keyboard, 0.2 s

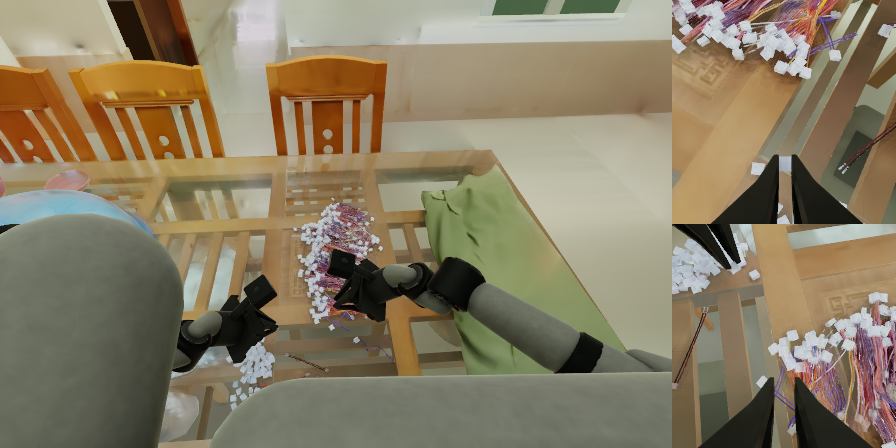R 6 579 338, -70 70 9, 13 0 99, 12. L -128 607 301, 58 72 38, 55 0 -83, 8. Base. Camera 654, 0 73 69, 100 0 0

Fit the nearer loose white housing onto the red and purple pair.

R> a12 s19 i1 q6 z2 L> d2 r2 w3 e4 x7
